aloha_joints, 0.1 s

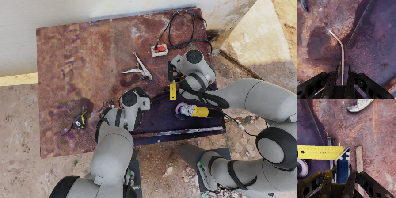R joints -30 24 44 -125 -27 139 -51, 539 -159 76, 0 0 -100, 99 -11 0, 39. L joints -52 7 30 -151 -10 156 37, 395 137 41, -1 -2 -100, -77 -63 2, 26. Camera 274 74 1086, 16 -2 -99, -13 -99 0
[-0.910, 0.117, 0.518, -2.641, -0.176, 2.724, 0.644, 0.29, -0.531, 0.425, 0.769, -2.180, -0.471, 2.427, -0.896, 0.43]

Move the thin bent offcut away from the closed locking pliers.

[-0.902, 0.196, 0.497, -2.618, -0.227, 2.770, 0.678, 0.30, -0.531, 0.425, 0.769, -2.180, -0.471, 2.427, -0.896, 0.00]
